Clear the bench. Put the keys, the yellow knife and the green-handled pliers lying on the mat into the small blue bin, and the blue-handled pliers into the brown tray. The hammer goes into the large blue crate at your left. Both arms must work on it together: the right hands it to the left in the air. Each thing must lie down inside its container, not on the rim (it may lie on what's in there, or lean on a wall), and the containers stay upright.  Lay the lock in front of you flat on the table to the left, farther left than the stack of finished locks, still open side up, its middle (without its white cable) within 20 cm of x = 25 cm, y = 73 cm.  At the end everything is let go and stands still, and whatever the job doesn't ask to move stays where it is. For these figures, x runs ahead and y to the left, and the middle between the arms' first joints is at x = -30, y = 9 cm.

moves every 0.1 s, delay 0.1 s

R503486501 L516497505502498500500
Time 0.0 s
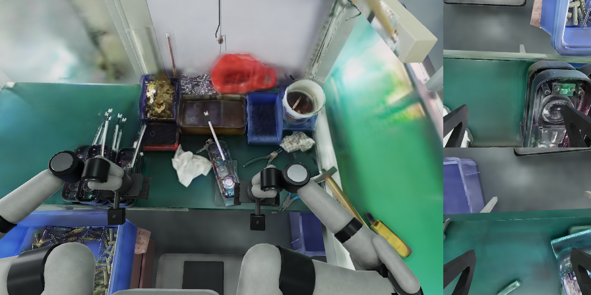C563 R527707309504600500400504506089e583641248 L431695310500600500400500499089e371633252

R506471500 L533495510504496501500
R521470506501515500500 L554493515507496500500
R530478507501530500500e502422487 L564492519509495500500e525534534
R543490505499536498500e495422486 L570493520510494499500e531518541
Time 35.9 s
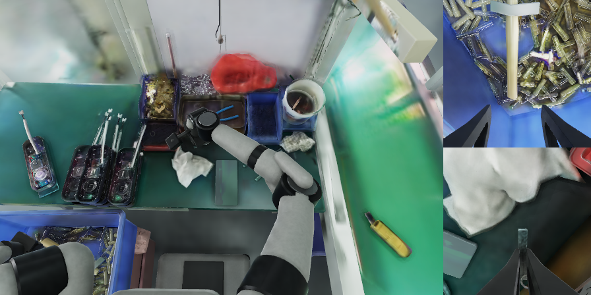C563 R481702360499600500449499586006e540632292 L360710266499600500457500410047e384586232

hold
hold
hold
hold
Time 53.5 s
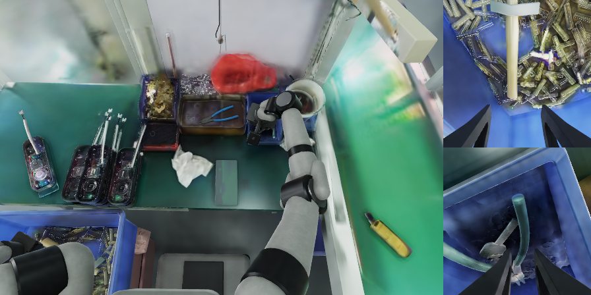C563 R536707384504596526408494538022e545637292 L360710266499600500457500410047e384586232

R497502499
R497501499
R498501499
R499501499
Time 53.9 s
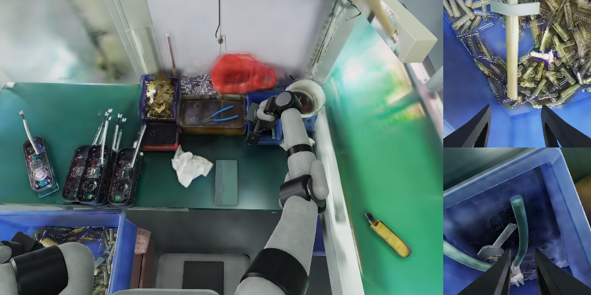C563 R536707384504597526408494538022e545637292 L360710266499600500457500410047e384586232

hold
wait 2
R503484496
R506468493
R525457483501514499500
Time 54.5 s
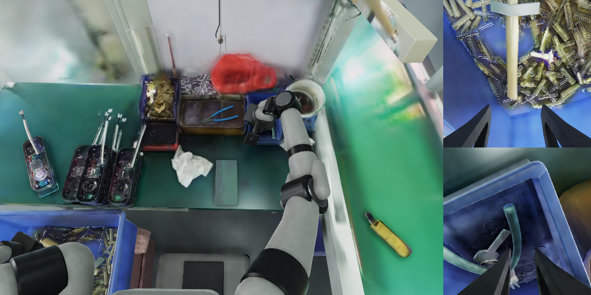C563 R533705382501597524407492536022e548635290 L360710266499600500457500410047e384586232

R542455473501527498500
R557467458498532497500
R563474455498533497500
R562485450498533498533
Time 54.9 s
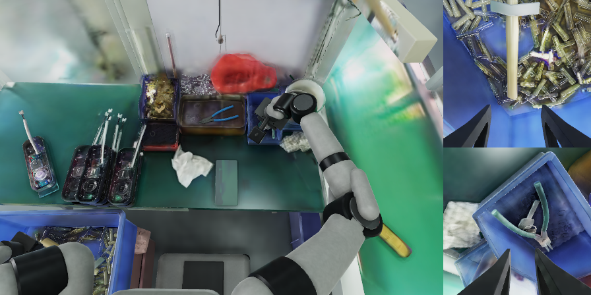C563 R545689371509597523424492565022e565625276 L360710266499600500457500410047e384586232

R557491450498533498533e529476453
R556500450498532498520e522481457
R555510448497532499500
R555514446497532499500
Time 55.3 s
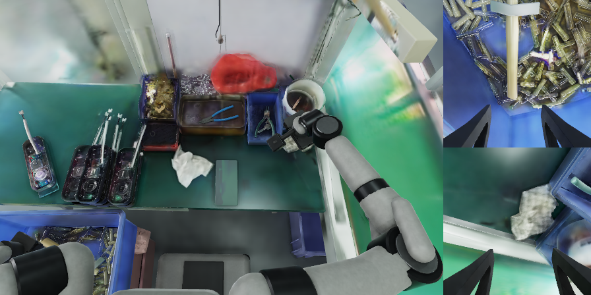C563 R566686352519597515460494591054e576615258 L360710266499600500457500410047e384586232

R552513448498531499500
R551509450498531499500
R551509450498531499500
R551510449498531500500
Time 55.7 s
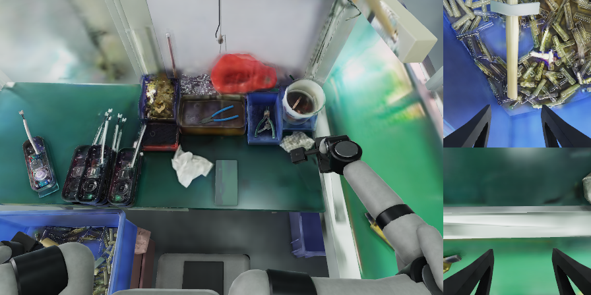C563 R586690333524597503502496600054e579609246 L360710266499600500457500410047e384586232

R550511448498531500500
R550510448498531499500
R551510447498531499500
R551510447498531499500
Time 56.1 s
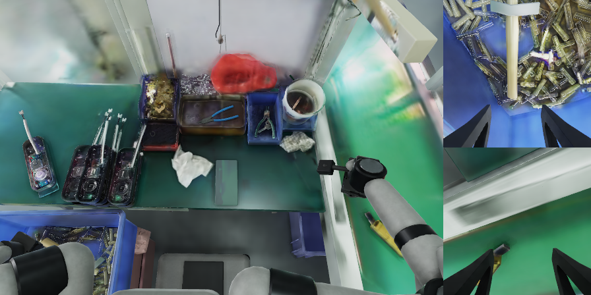C563 R605695313522597492542498591054e579605239 L360710266499600500457500410047e384586232

R550510448498531499500
R538509459498525499500
R527507468498518499500
R515504481499511500500
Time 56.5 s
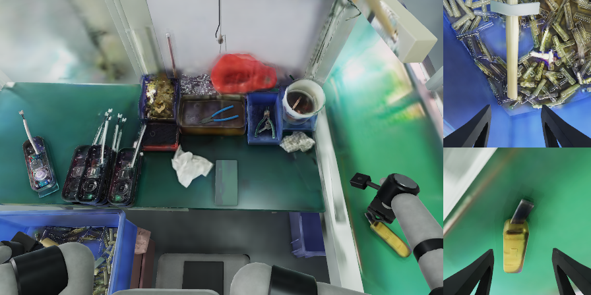C563 R622698296518597483573499569054e579604237 L360710266499600500457500410047e384586232

R510503487499507500500
R505501492499504500500
R503501494
R501500496
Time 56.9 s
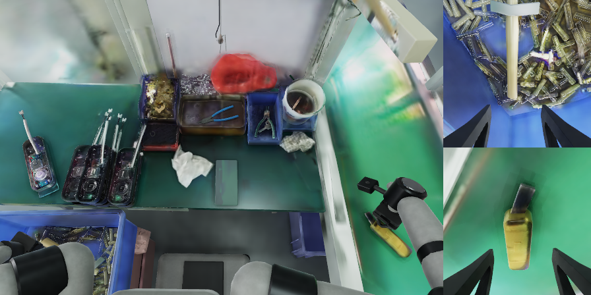C563 R625699293517597481577499564054e579604237 L360710266499600500457500410047e384586232

R501500496
R500500496
R501500496
R501500497
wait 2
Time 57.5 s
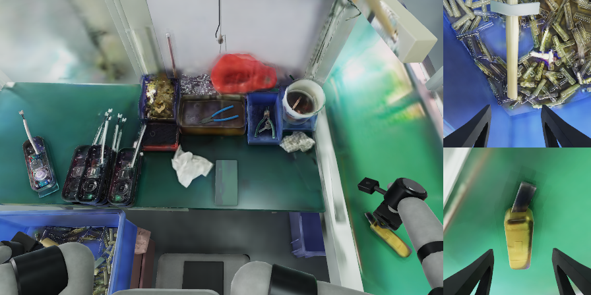C563 R625699292516597481577500563054e579604237 L360710266499600500457500410047e384586232

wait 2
R502510495
R504521491
R504528490
R502529493
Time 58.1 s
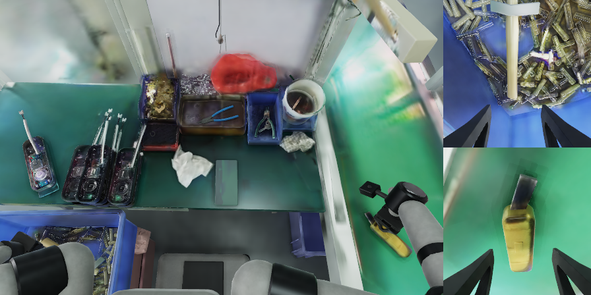C563 R628703289517597480579499561054e580605237 L360710266499600500457500410047e384586232

R498525500
R496522502
R496517503
R497513503
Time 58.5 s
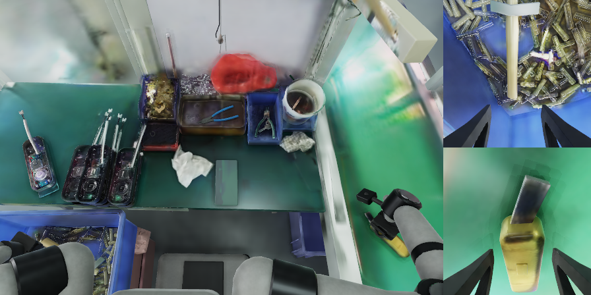C563 R628712287517596480579499561054e580609239 L360710266499600500457500410047e384586232

R497508503
R497506504
R497504504501498500460
R497503504501498501460
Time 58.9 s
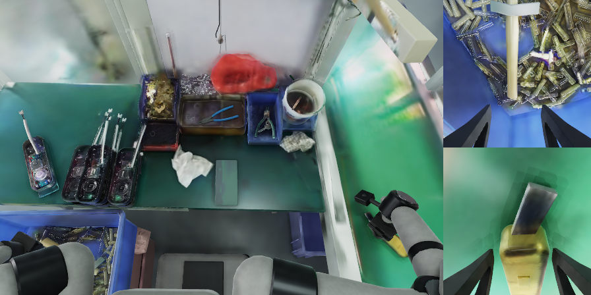C563 R628714287517596479579499561048e581611240 L360710266499600500457500410047e384586232

R497502503501498501460
R497502503501498501466
R497502503501499501466
R496502503501499501466
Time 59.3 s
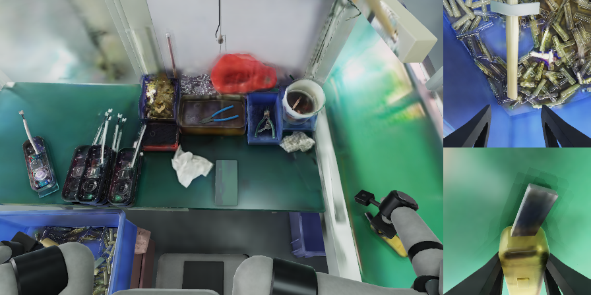C563 R628714287517596480579499562034e581611240 L360710266499600500457500410047e384586232

R497491503
R498480502
R499469502
R504461500
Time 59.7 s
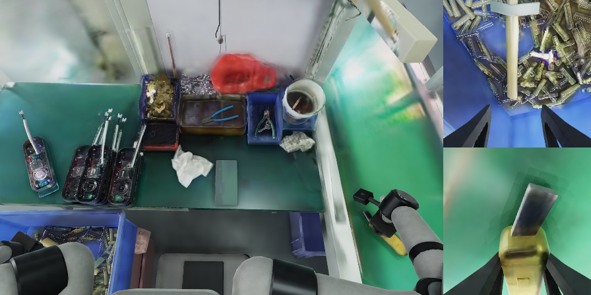C563 R626711288515597481578500563034e580609239 L360710266499600500457500410047e384586232

R506468499
R504478499
R503488499
R502493499
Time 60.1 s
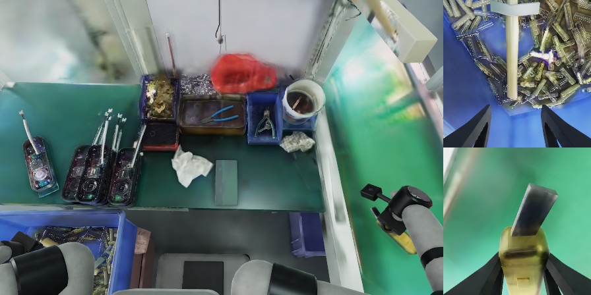C563 R627702288516597481578500563034e579604235 L360710266499600500457500410047e384586232

R502496499
R502496499
R502496499
R502496499
R502497499
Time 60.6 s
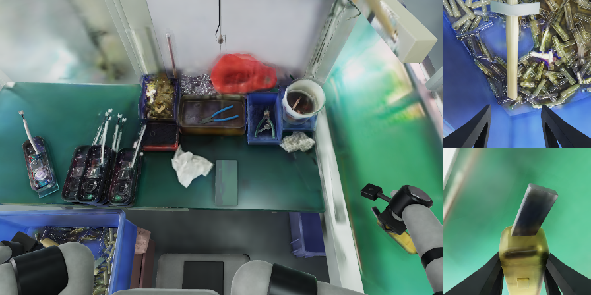C563 R627701288516597481578499563034e579603235 L360710266499600500457500410047e384586232

R502498499
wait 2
R487495508500492500490
R475490517500484499490
R458485529501476500490
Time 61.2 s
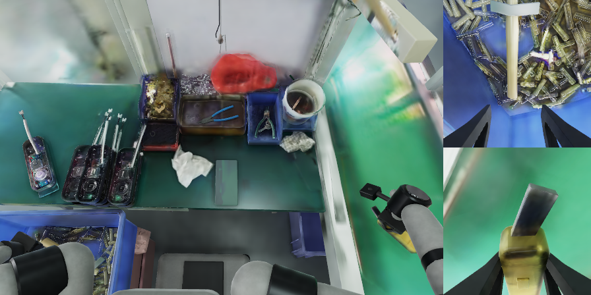C563 R625699290519596482574498568034e579602234 L360710266499600500457500410047e384586232

R451482533501471500490
R447481536502469500490
R449481536502470500490
R450484536501470500490
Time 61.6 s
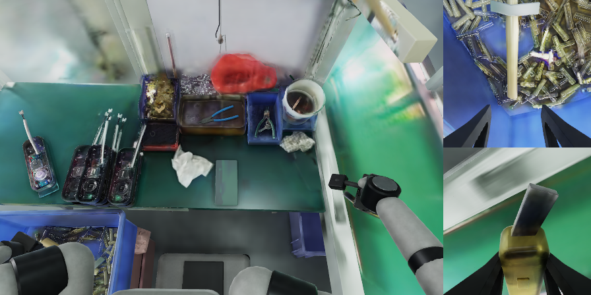C563 R606692303525596492541496591034e577599231 L360710266499600500457500410047e384586232

R451486539501469500490
R450489545501468500490
R450491548501468500490
R452496550501468501490
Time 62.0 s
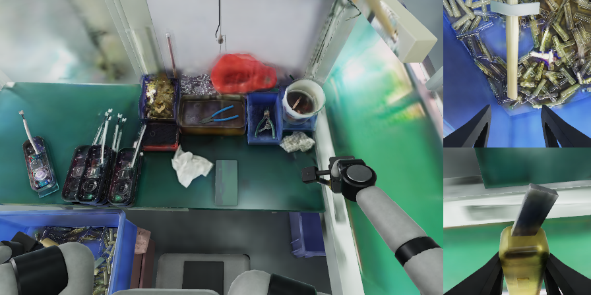C563 R588686319528596504500496600034e578600234 L360710266499600500457500410047e384586232

R453498551501468501490
R456501552500469500490
R457504551500469500490
R455505553500469501490
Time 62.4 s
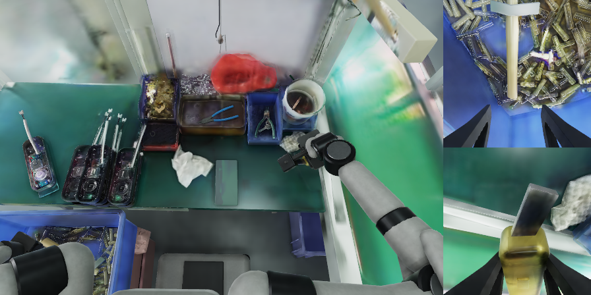C563 R570683340524596518456494590034e578608247 L360710266499600500457500410047e384586232

R454505553500469501490e492542546
R453505553500469500490e485545548
R451509550499468501490
R452512548499468501490
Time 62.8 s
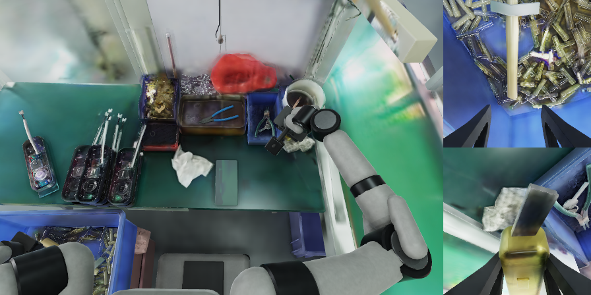C563 R555683362516595528422495563034e574622265 L360710266499600500457500410047e384586232

R451509550500468502490
R461516541501479503490
R469527530501490503490
R480537516499495502490
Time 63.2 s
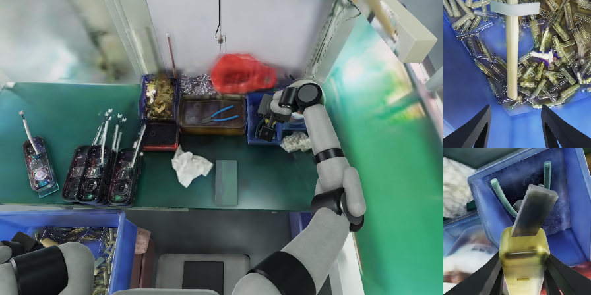C563 R543688380507594532406496534034e558633284 L360710266499600500457500410047e384586232

R490542508498498502490
R491534503499498503490
R492527501499499502490
R493515499
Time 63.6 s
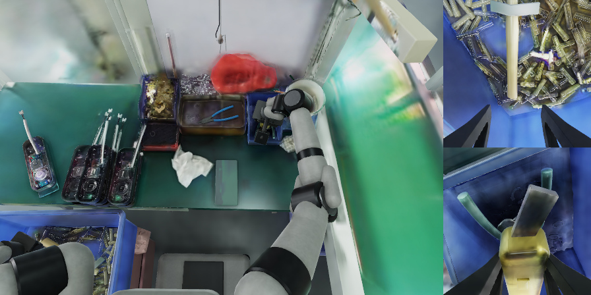C563 R542702384507595532405496532034e551639289 L360710266499600500457500410047e384586232

R492505499
R495501500499499502518
R496502499499499502518
R494500500500499502517
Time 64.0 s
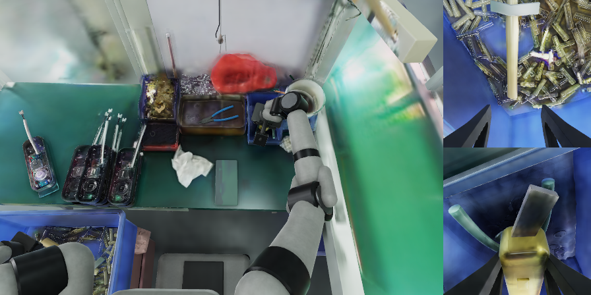C563 R541704384507595531405496532041e549640289 L360710266499600500457500410047e384586232

R495501498
R496501499
R499502499
R499502499
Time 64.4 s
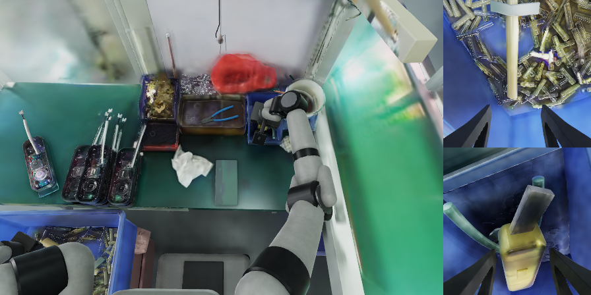C563 R539704384505595531405495531050e550639289 L360710266499600500457500410047e384586232

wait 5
R501487498
R500473496
R503461486
R504454479
R509461470
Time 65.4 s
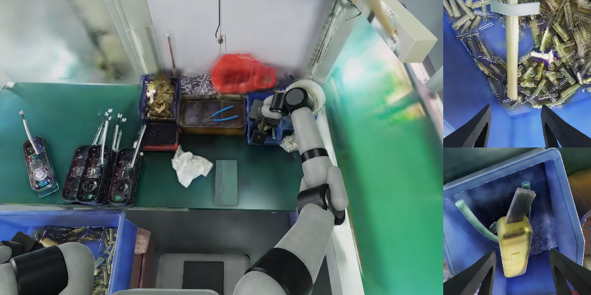C563 R536694380502595530405493529050e556636285 L360710266499600500457500410047e384586232

R512467465
R511477471
R508485481
R505492492
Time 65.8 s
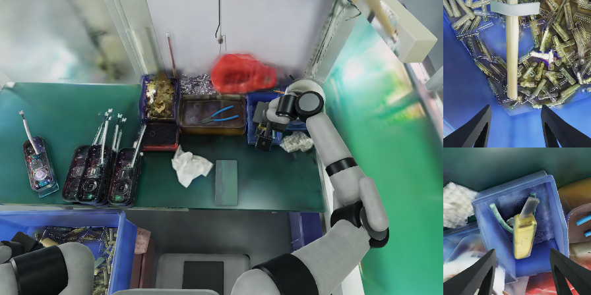C563 R539682368503595531405494530050e568629275 L360710266499600500457500410047e384586232

R501497497
R501498500
R501498500
R501498500
R501498501
